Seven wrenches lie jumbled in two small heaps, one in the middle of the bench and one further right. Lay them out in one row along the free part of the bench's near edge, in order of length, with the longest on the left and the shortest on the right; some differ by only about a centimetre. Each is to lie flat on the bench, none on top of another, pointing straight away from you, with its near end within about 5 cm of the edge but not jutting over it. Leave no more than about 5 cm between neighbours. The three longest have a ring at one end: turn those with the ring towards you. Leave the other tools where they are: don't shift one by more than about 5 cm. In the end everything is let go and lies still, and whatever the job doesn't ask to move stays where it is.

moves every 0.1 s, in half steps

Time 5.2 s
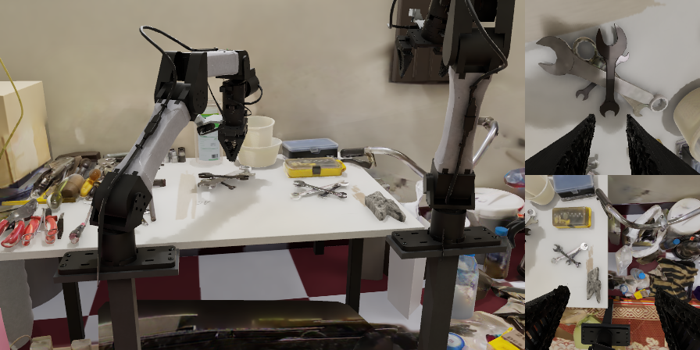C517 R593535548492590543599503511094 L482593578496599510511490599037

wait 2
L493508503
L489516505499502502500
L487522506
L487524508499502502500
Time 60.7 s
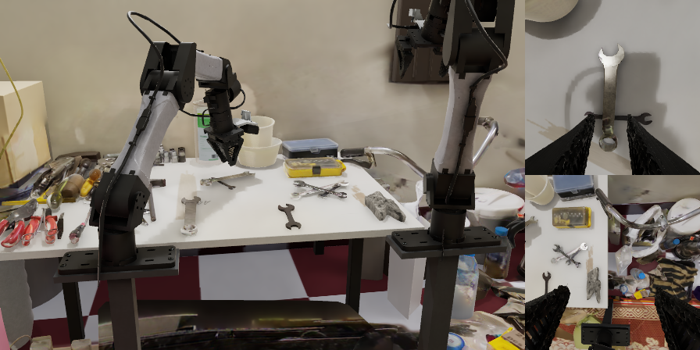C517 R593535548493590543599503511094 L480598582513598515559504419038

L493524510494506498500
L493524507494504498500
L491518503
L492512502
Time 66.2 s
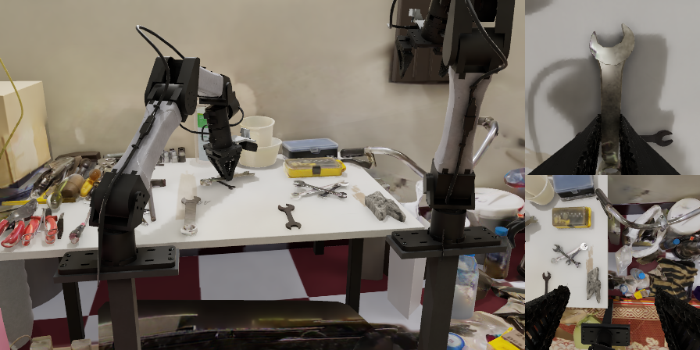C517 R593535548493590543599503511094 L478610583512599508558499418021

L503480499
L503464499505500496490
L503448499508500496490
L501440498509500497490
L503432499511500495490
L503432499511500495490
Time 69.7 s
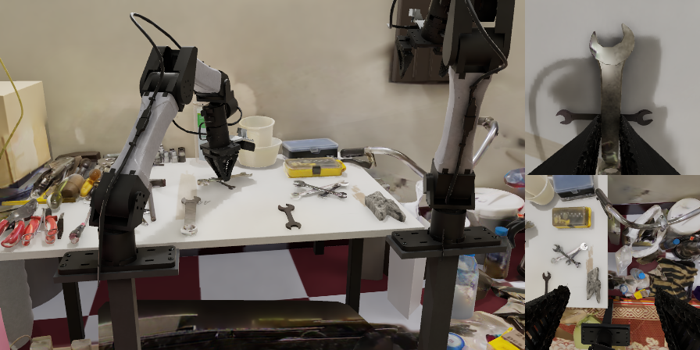C517 R593535548493590543599503511094 L477607574511599503563496422020

L523428465521468494490
L525428459522460495490
L522440452521454497490
L512454474520462499490
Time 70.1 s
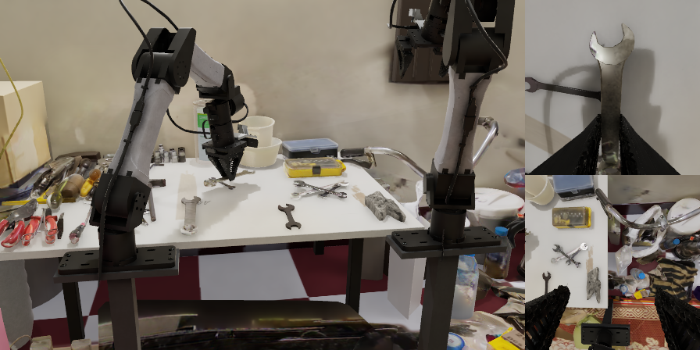C517 R593535548493590543599503511094 L481603562512599506574495433020

L509462472520460499490
L509464468520456499490
L505462467517460499490
L513456463518458498490
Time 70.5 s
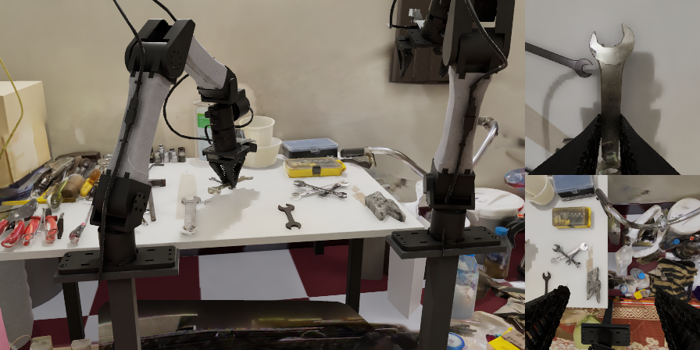C517 R593535548493590543599503511094 L483603551510599507585495448020

L515458462521456497490
L509462465518460498490
L510464459518458498490
L510466459518452498490
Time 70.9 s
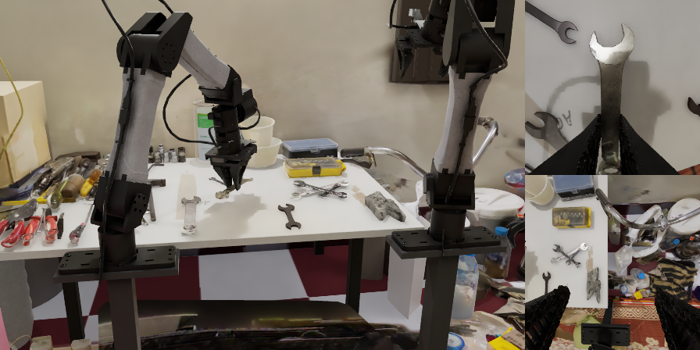C517 R593535548493590543599503511094 L485602541508599510593496464020

L507468464516458498490
L509466461517456497490
L508468455517452497490
L503472459516458498490
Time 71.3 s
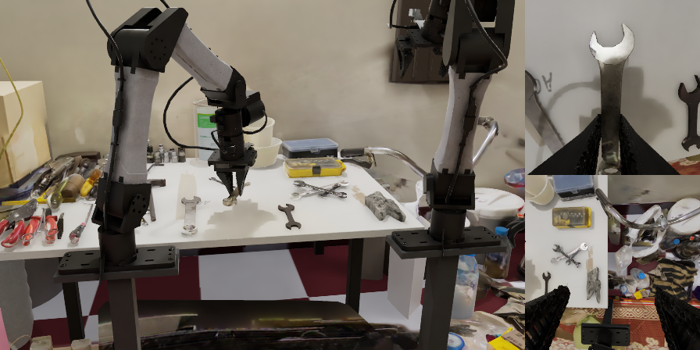C517 R593535548493590543599503511094 L487601529506599511598496482020

L508478455516456498490
L506484458516454498490
L502488461516458498490
L502500482513466499490
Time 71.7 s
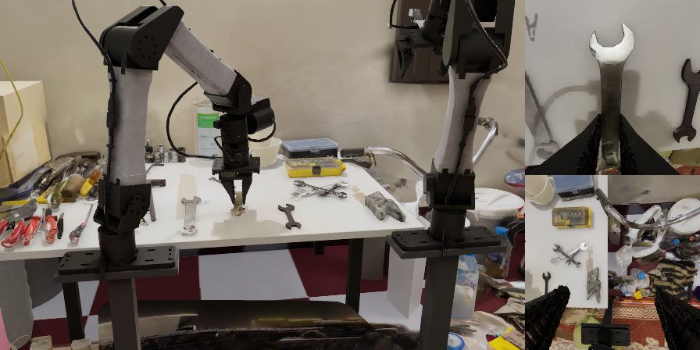C517 R593535548493590543599503511094 L489602518504599511600496499020

L498508506513474502490
L499514516512482503490
L496520517510488507490
L494526513507492507490
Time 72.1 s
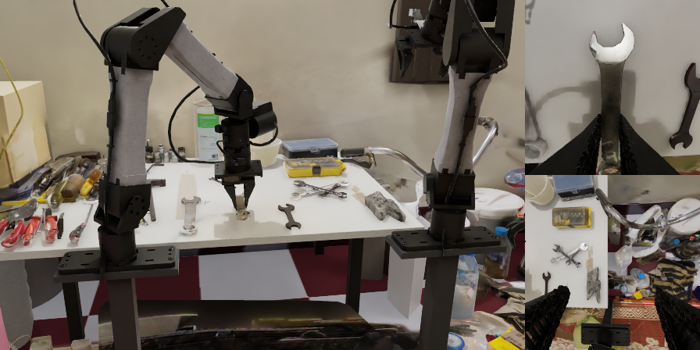C517 R593535548493590543599503511094 L489604518503599511600496508020

L493522510507494507490
L492518512507496507490
L494514513506498509490
L494518513506500509490
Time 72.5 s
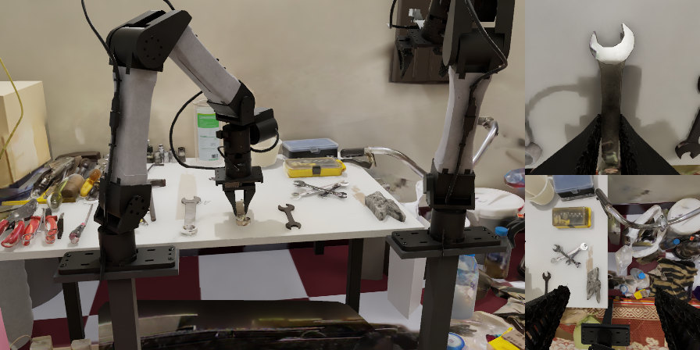C517 R593535548493590543599503511094 L489608517502600510600497509020

L494518513505500511490
L495512516506500509490
L496508514507500507490
L496506514506500506490
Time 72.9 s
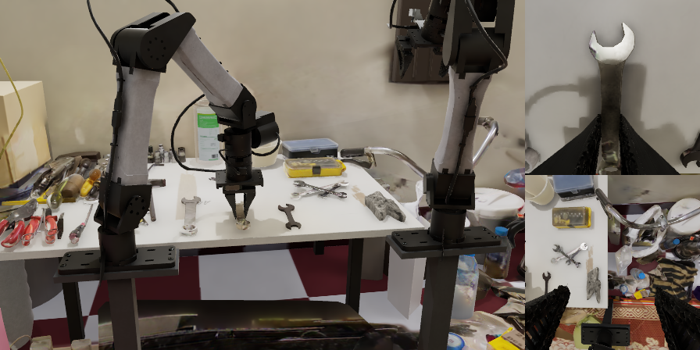C517 R593535548493590543599503511094 L489609518500599510600499509020

L497504512506500506490
L497504512506500506490
L497504512506500506490
L498504511504500505490
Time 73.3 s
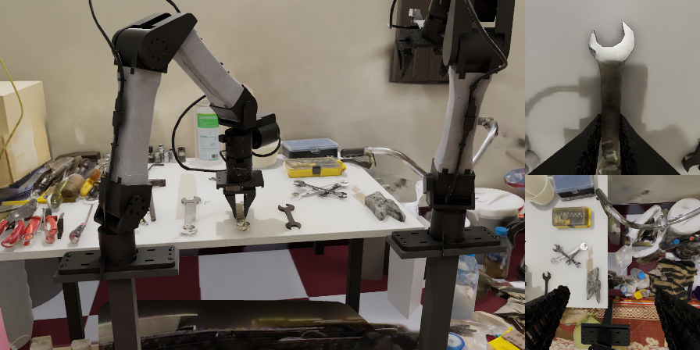C517 R593535548493590543599503511094 L489609518499599511600500509020

L497502508
L497500508
L498500506
L498500506
L497500508503500502519
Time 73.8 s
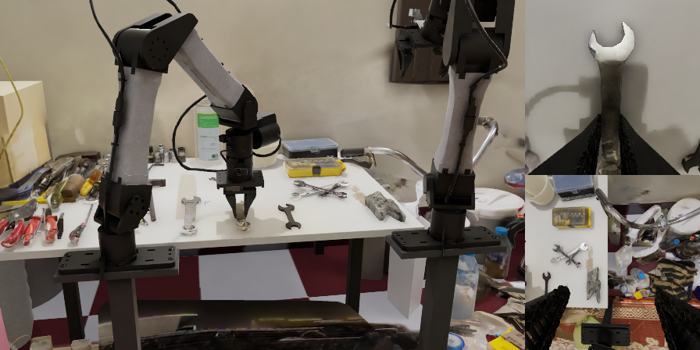C517 R593535548493590543599503511094 L489609519499599511600500509023

L497500508503500502519
L497500505503500502514
hold
L499486497504500498500
L501472496509500494500
